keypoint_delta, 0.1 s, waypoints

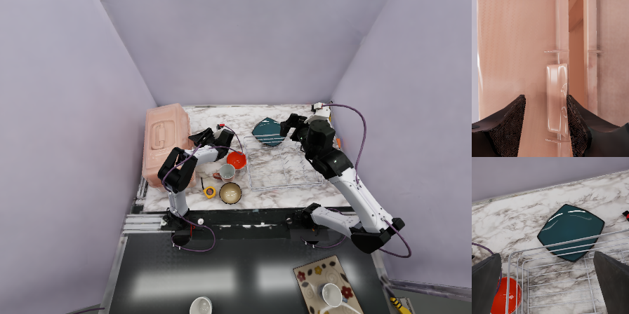R 229 587 479, -9 21 97, 96 27 3, 90. L -225 793 555, -77 11 63, 15 99 1, 43. Camera 950, 0 87 49, 100 0 0

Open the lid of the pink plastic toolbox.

R500500500 L500500501501497500502506501
